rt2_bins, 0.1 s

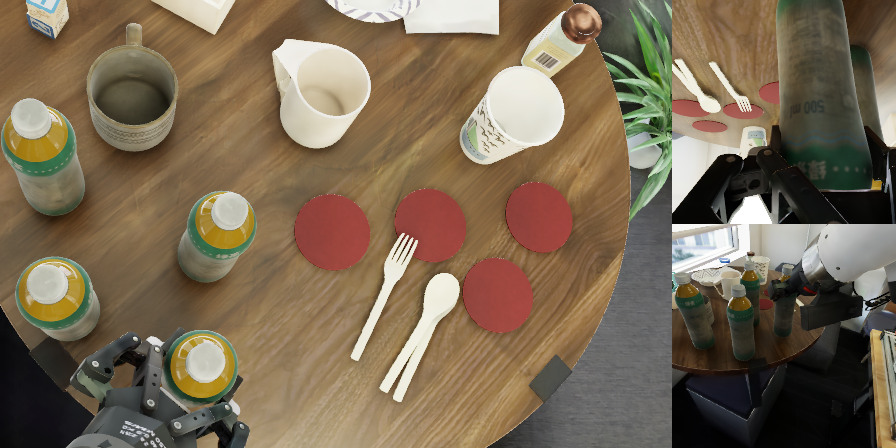R 485 146 154, 54 -48 -69, 67 75 0, 60. Camera 446 202 848, 22 -24 -95, -6 -97 24

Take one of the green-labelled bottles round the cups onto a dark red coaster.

0 130 125 137 130 129 126 197
